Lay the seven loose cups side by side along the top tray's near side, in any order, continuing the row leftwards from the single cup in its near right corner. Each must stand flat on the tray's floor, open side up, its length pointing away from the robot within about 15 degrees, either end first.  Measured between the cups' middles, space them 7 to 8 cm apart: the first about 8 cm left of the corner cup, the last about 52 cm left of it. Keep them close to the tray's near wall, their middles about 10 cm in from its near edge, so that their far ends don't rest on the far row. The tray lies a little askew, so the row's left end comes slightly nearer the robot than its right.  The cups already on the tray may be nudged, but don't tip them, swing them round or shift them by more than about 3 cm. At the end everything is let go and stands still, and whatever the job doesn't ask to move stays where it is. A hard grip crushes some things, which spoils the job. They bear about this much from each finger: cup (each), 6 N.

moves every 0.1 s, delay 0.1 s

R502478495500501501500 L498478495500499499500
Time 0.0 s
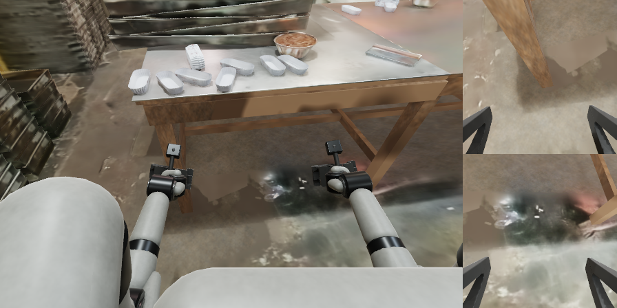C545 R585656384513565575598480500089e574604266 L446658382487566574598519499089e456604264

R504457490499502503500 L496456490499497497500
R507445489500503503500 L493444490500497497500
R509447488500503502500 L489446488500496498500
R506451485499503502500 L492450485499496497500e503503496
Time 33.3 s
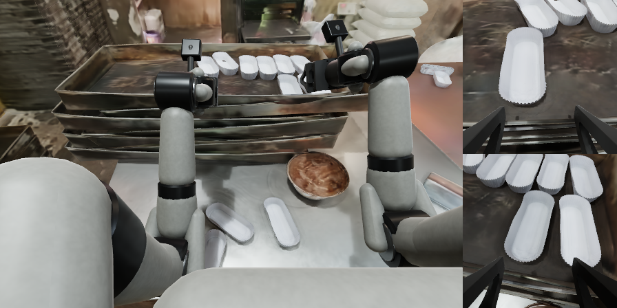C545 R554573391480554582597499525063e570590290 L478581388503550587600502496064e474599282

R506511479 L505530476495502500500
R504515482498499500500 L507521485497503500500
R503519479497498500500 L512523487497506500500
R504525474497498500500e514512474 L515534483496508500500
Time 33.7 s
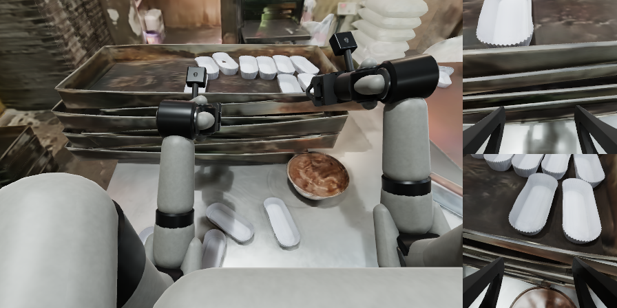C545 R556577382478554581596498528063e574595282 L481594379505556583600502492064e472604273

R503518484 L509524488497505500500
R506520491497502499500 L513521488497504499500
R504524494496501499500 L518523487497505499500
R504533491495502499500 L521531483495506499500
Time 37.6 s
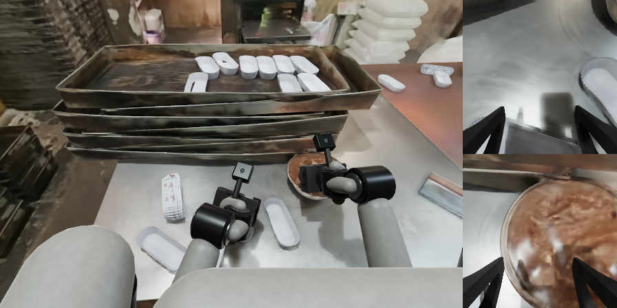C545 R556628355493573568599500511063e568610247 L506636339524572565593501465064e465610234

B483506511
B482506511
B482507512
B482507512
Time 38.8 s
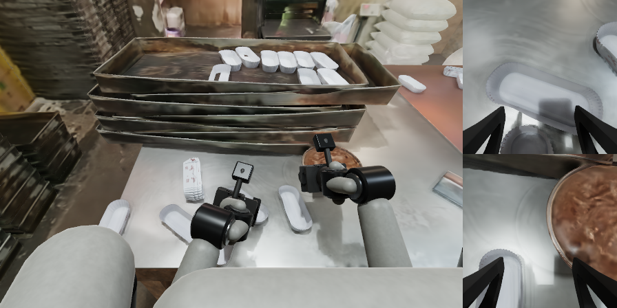C544 R556625357493573568599500511063e568607249 L507633340524572565593501464064e465607235

B482507512
B482507512
B482507512
B482507511
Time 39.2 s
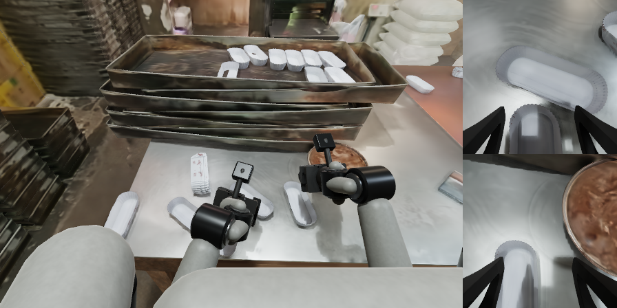C546 R555630356492573568599500512063e568612248 L505638339524572566594501465064e464612234

B482507511
B482507511
B482506512
B487505508
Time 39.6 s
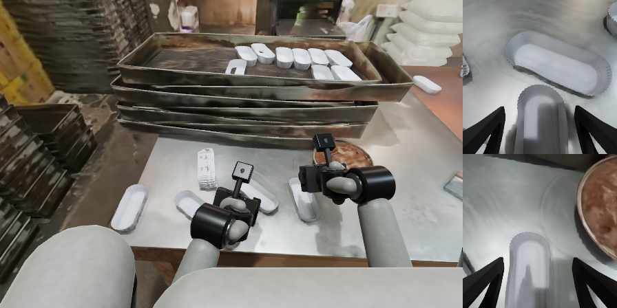C546 R556623354493573568599500511063e568605247 L506631338524572565593501464064e464605234

B492504505
hold
hold
hold
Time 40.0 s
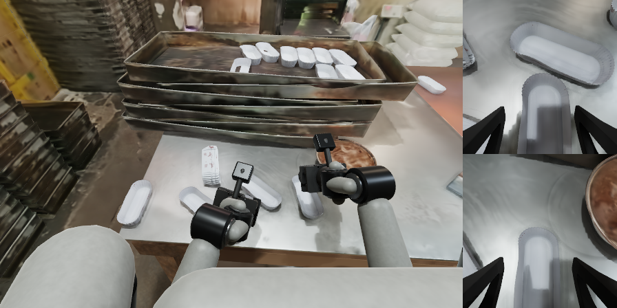C545 R558629356493573568599500511063e570611248 L508637339524572565593501464064e467611235

hold
R500513500500501500518 L503506499500502499513
R500525499500501500518 L507513498500502499513
R499533496499500500510 L505518497499501499507
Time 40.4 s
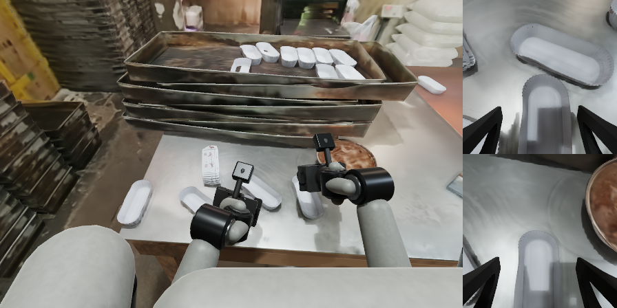C545 R558631357493571570599500510075e570611247 L509637340525571566593501464073e467611235

R499528496 L503519496
R500522498 L501514499
R499513498e493501496 L500509500
R499511498e492501496 L499508500
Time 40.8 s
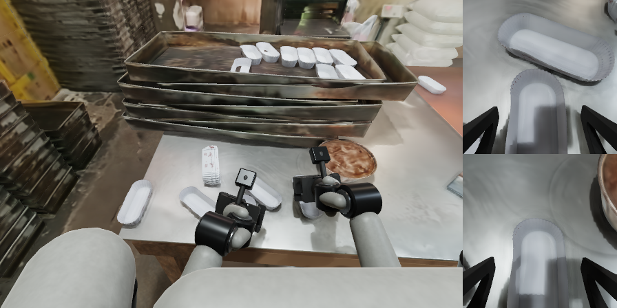C545 R558641356494571570600499510080e570612244 L511642339526571565593500463077e467611233

R497511498 L499508500
R497511499 L499509500
R498511499 L498508500
R498509499 L499507500
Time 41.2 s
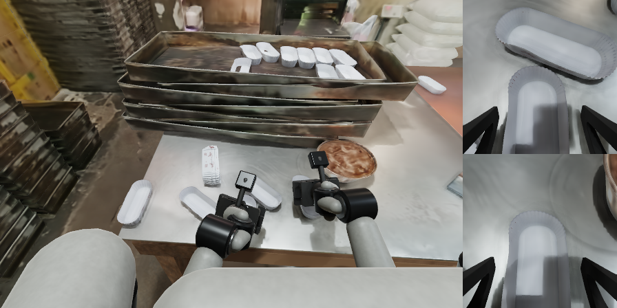C545 R559644356494572570600499510080e568612242 L511644339526571565593500463077e467611233

R498509499 L499507500
R498509499 L499507500
R498508499 L498506500
R498504499 L498504500
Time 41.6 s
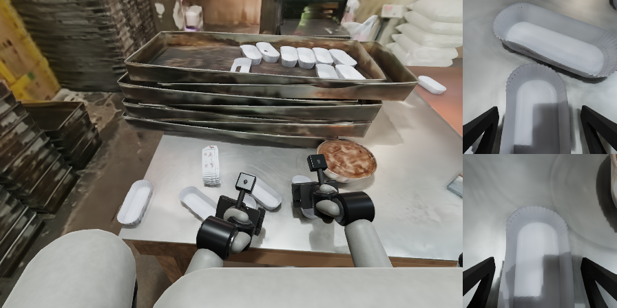C545 R559647356494572570600499510080e568612242 L511646339526571565593500463077e467611233

R498502499 L499503500
R498502499 L499503500
R498502499 L499503500
R498501500
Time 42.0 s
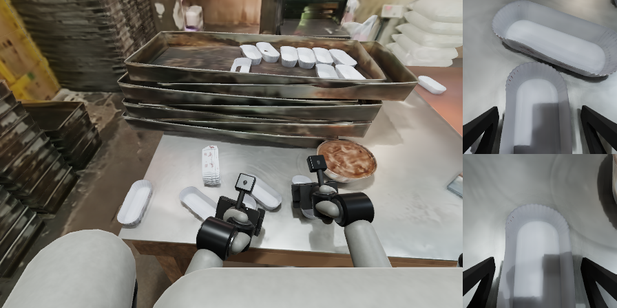C545 R558648356494572569600499510080e568612242 L511647339526571565593500463077e467611233

hold
hold
hold
hold
R500500500500501500477 L500500500500501500480
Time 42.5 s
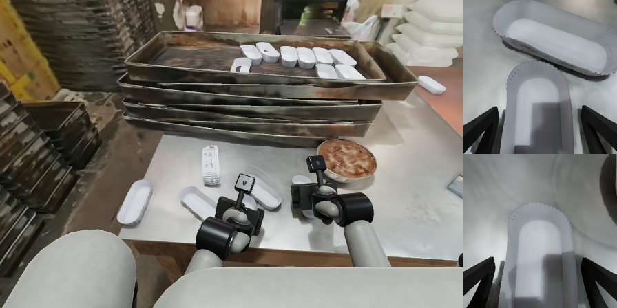C545 R558648356493572569599499510080e568612242 L511647339526571565593500463077e467611233

R500500499500501500477 L500500500500501500480
R500500500500500500487 L499499500500500501490
hold
hold
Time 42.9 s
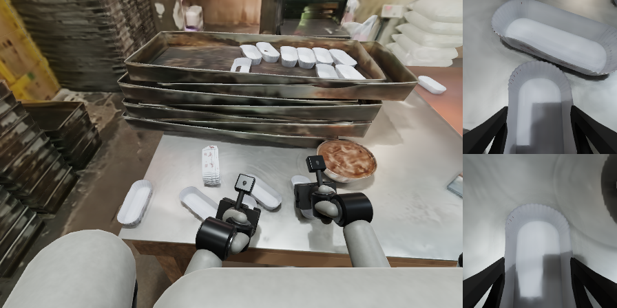C545 R558648356493572569599500510058e568612242 L511647339527571565593499462057e467611233

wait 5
R500491501 L500491502
R501482502 L500483503
R500469506 L501473508
R499459512 L504463515
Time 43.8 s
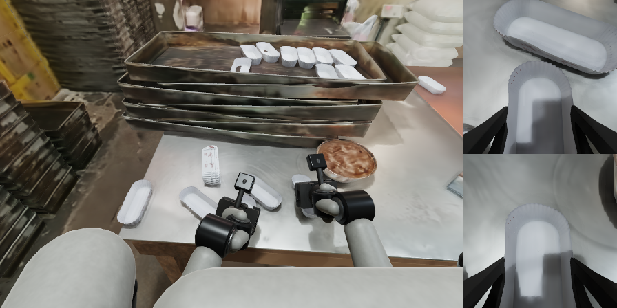C545 R558645356493572569599500510058e568612243 L510645339526573563593500462057e467611235

R499454521503501500500 L505459532503498499500
R500452528505502500500 L505461543504498499500
R500453529506502500500 L501459547505498498500
R499452528507502501500 L496460544504499498500
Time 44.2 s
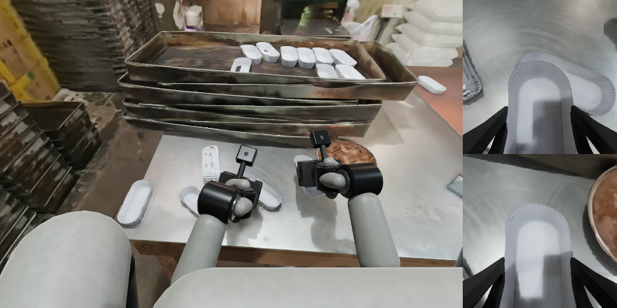C545 R558626365494569572600499509058e567611255 L511628353524570567593502464057e470611250

R500451526507502501500 L490458542504498497500
R500450525507502500500 L489457541505499497500
R502449523508503500500 L488456539505499497500
R502449522508503500500 L487457538504499498500
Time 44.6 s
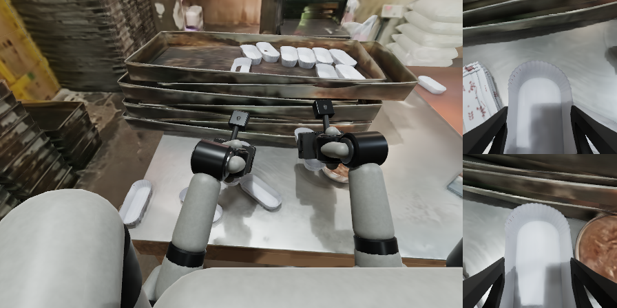C545 R557611374494563578600500508058e565608265 L506615367524566571594502467057e472608264

R502450520508505500500 L488455537505499497500
R501448520509506500500 L488455536505499497500
R500451522507507500500 L486456535504498498500
R500453524506508501500e474482532 L486455535504498498500
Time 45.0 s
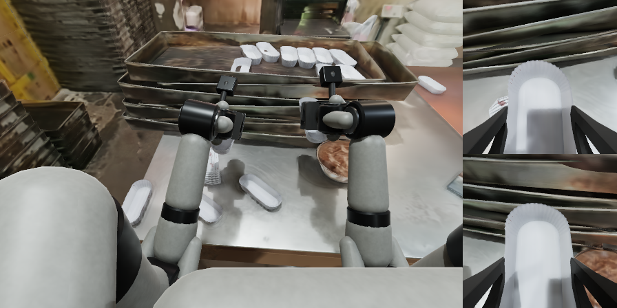C545 R557592382499554584600500501058e560604276 L500599381523562575595502470057e471602278

R501457530504507501500e473476536 L487454536503499498500
R497461535502505502500 L488456537502498499500
R498471535499503502500 L491462534
R502477532497503501500 L495468530500498499500e499468529
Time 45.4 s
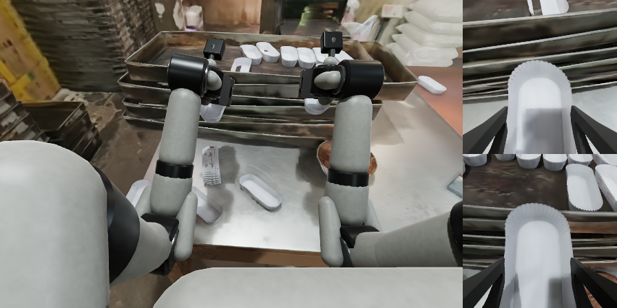C545 R557576397507551586600501492058e551593290 L492581397520559578596502474057e471590293

R503482530496503500500 L494473528499498499500
R500487517 L495481517
R501488515496502501500 L498483520499499500500
R504493519492503501500e488467521 L499489527495498500500
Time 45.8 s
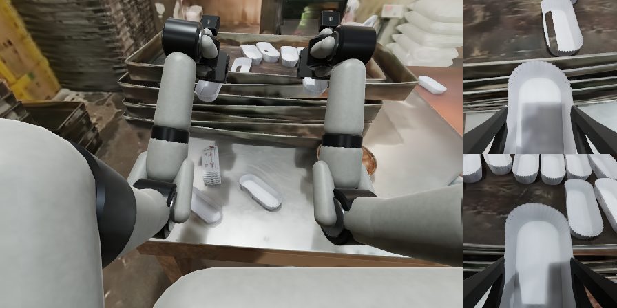C545 R558573405509555583599501489058e549584299 L490575405518561577597502476057e471580301

R503491521491503501500e488460523 L496482532496496500500
R494487514495499502500 L501480521
R496491507496499501500 L503489518498499499500
R500498504495500501500 L499499518496498499500
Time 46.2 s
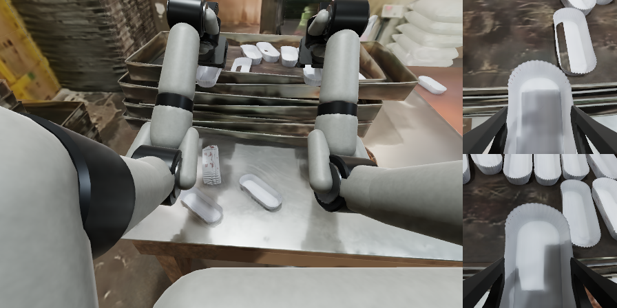C545 R560570412512563577599499485058e546573306 L488571415514566574598502480057e474568308

R500502503494500502500 L498498517497498500500
R499499502495499502500 L502494514498499500500
R498495502497499501500 L503494512
R498497501 L502495510499499499500
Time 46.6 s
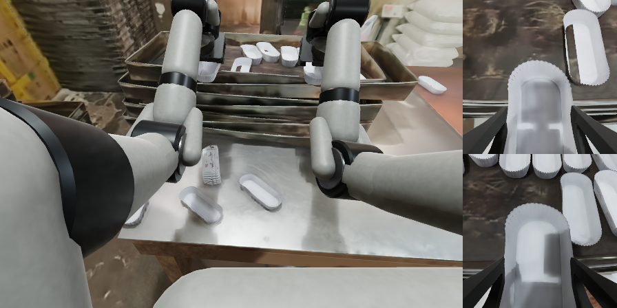C545 R560572413511568572599499485058e547568308 L487572421511569571599502484057e476559311

R500500500497500501500 L501497508
R500501500497500501500 L502497508499500500500
R499498501497500501500 L501497508499499500500e501479504
R499497501 L502496508
